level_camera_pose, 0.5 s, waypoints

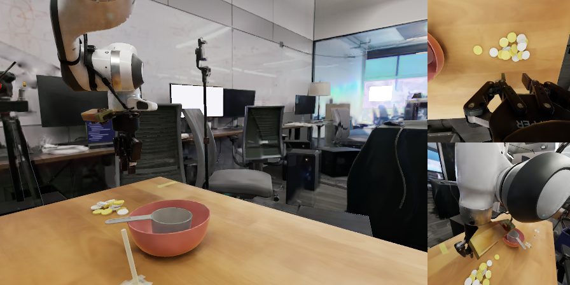R -256 175 732, -2 100 0, -70 -1 72, 39. Camera 285, 0 14 99, 100 2 0
R436544433498600500430499572039

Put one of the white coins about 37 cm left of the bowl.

R437555421500600500402500521039
